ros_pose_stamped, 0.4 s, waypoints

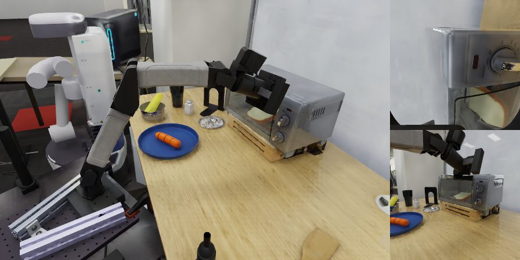R 540 -282 247, 88 -26 -40, -38 10 -92, 61. Camera -186 -650 562, 61 60 -52, 70 -71 0
pose: {position: {x: 0.5396, y: -0.2819, z: 0.2473}, orientation: {x: -0.503, y: 0.667, z: -0.441, w: 0.327}}
gripper: {position: 0.0607}

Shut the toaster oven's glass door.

pose: {position: {x: 0.5599, y: -0.2925, z: 0.2550}, orientation: {x: -0.487, y: 0.680, z: -0.446, w: 0.318}}
gripper: {position: 0.0598}
